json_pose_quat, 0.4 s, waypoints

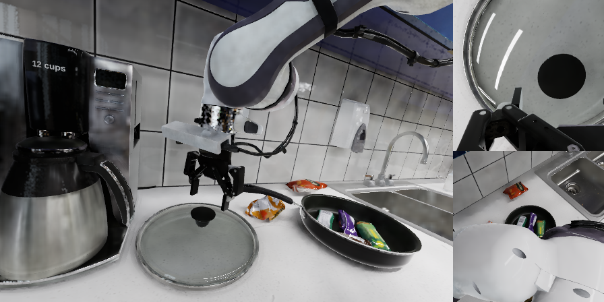R 611 337 92, 1 1 -100, 82 57 1, 87. Camera 246 470 297, 90 -39 -20, -37 -92 14
{"arm": {"position": [0.611, 0.337, 0.092], "rotation": [0.003, 0.465, 0.885, 0.007], "gripper": 0.087}}

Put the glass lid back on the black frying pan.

{"arm": {"position": [0.610, 0.346, 0.058], "rotation": [-0.002, 0.468, 0.884, -0.001]}}
